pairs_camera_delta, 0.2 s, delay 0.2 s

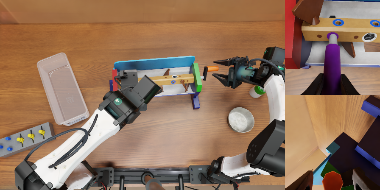R 286 -102 794, -69 -28 67, 6 90 43, 50. L -41 6 736, -5 -17 98, 100 -9 3, 19. Camera 917, 1 -33 -94

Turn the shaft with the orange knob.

R: position x=+0 y=+0 z=+0 rotation rx=-0.1 ry=+0.0 rz=+0.1 grip=-37 | L: position x=+16 y=+25 z=-56 rotation rx=+1.7 ry=+3.3 rz=-1.2 grip=-14
